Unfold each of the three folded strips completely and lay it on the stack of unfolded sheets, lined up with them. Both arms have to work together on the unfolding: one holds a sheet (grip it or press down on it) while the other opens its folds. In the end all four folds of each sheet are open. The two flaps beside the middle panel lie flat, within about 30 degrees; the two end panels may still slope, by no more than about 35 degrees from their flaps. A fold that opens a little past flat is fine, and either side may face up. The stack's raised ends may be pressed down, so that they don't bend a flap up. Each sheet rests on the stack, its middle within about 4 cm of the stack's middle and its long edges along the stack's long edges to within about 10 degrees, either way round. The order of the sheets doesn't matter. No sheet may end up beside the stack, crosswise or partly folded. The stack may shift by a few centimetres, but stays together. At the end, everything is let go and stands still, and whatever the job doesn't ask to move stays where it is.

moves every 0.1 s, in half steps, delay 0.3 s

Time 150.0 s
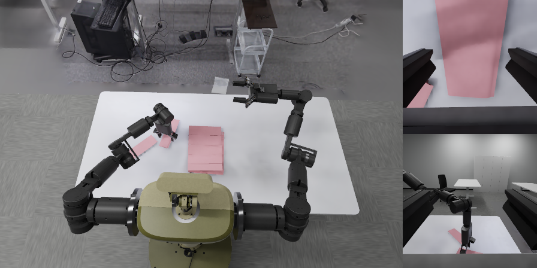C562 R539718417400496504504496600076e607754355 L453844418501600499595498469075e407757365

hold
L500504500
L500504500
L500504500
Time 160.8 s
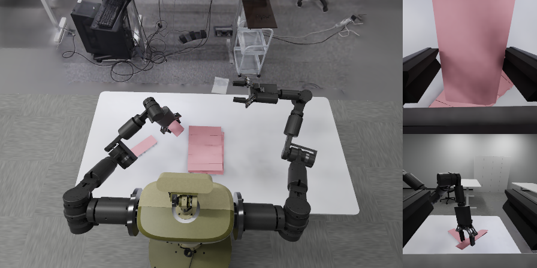C562 R539718417400496504504496600076e607754355 L469806420527595518563469571066e401760364

L503470500497474489500e497504497
L503474500498478490500e497504497
L500480500500482492500e496504499
L500486500498488493500e497504497
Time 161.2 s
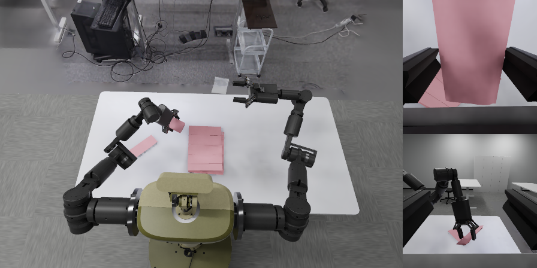C562 R539718417400496504504496600076e607754355 L470799420531592523541465585066e400761364

L499492501498494496500e499502499
Le500502500
hold
hold
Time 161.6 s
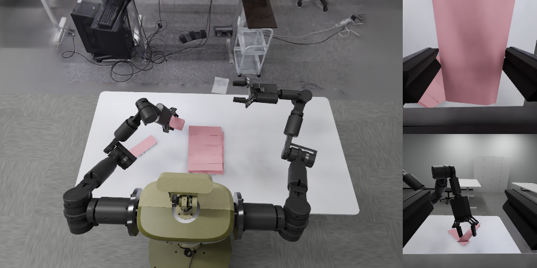C562 R539718417400496504504496600076e607754355 L470796421534591525531464588066e400762363

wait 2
R496508504e500502500
R485526516500506494500e500512494
R470554530499512489500e499526489
R458582540502516486500e498538482
R447604547503518481500e497548476
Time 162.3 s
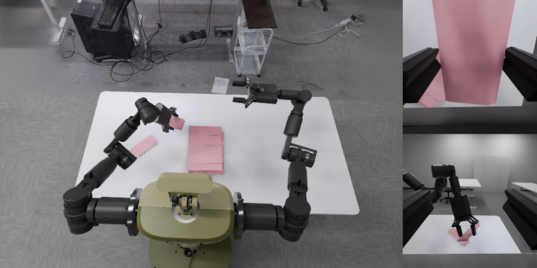C562 R538720419400497506506496600076e607756354 L469796421534591525530464588066e400762363

R439620544505520480500e497552470
R432632536509520478500e498560463
R428640524513518477500e498562458
R424636510516514477500e498560455
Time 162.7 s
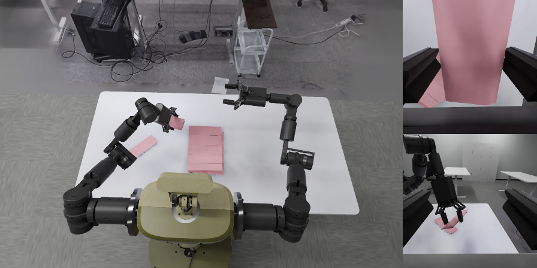C562 R527740429402509519519492598076e607764350 L469796421534591525530464588066e400762363

R422628491517512481500e499558450
R421614474520510483500e500558446
R421600459521506486500e500554446
R424578447519504490500e499546448
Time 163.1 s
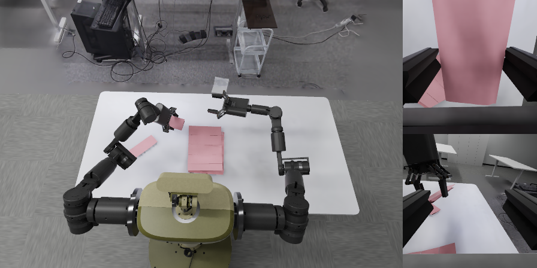C562 R511768431408521532527476593076e606776341 L469796421534591525530464588066e400762363

R429560441518502495500e500540449
R439542439518500498500e500534455
R450528445514500499500e502526462
R464516457510500501500e501518472
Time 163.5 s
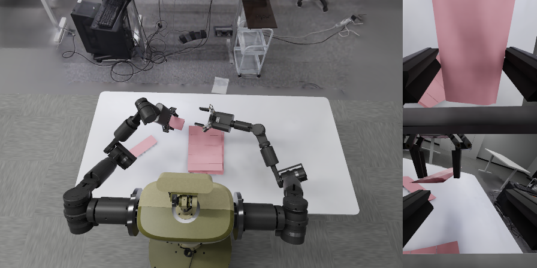C562 R495785422411523539528460587076e606786331 L469796421534591525530464588066e400762363

R477508474507500501500e502510483
R492504490e501504493
hold
hold
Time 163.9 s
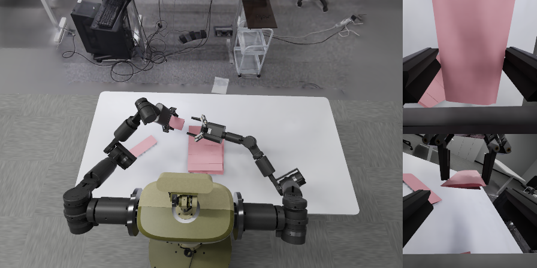C562 R487789413411520541528453584076e607791325 L469796421534591525530464588066e400762363

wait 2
R488500505
R478502507
R475502507
R476502508
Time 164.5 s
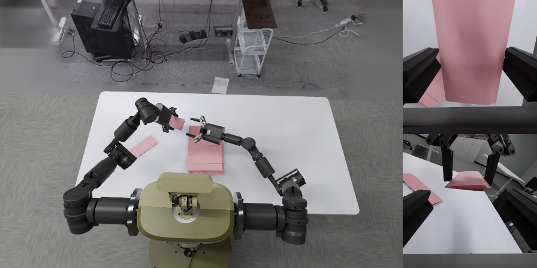C562 R486790412411519541528453584076e606791324 L469796421534591525530464588066e400762363

R485500505499500499500
R486502504
R485502508
R483504507
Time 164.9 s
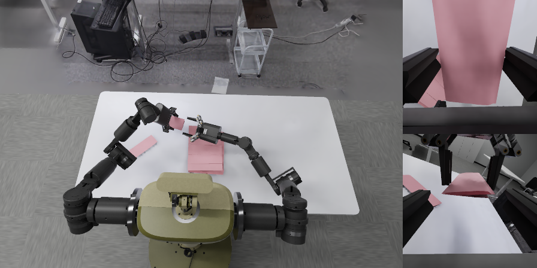C562 R482790414411520541528453584076e602791326 L469796421534591525530464588066e400762363

R486502506
R488502505
R488502505
R489502503
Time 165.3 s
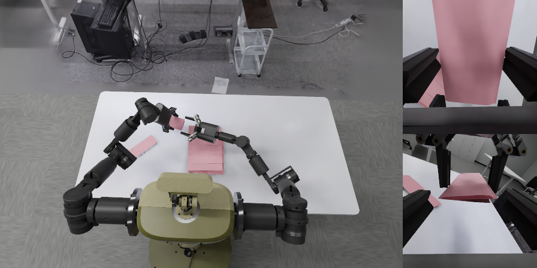C562 R478791415411520541528454584076e599790327 L469796421534591525530464588066e400762363

R492502503
R493502505
R492502503
R492502503
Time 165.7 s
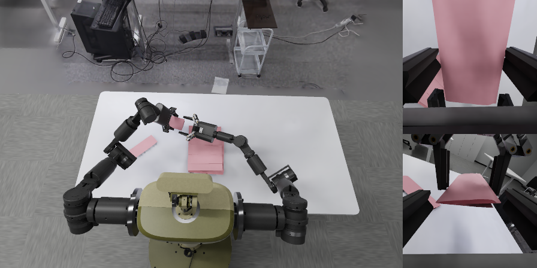C562 R476791416411520541528454584076e597790328 L469796421534591525530464588066e400762363

R494500503
R496500502
R496502502
R494502503
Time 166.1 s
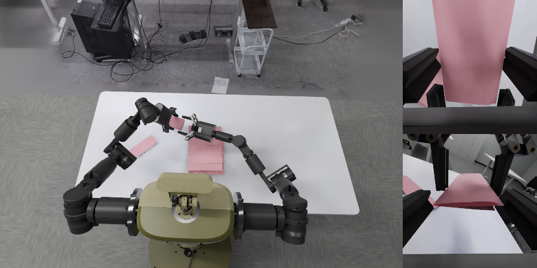C562 R475791417411520541528454584076e596790328 L469796421534591525530464588066e400762363

R494500503
R496500502
R496502502
R496502502
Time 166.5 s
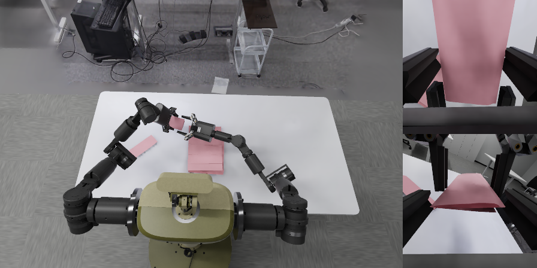C562 R474792417411520541528454584076e595790329 L469796421534591525530464588066e400762363

R496500502
R496500502
R496500502
R496502502
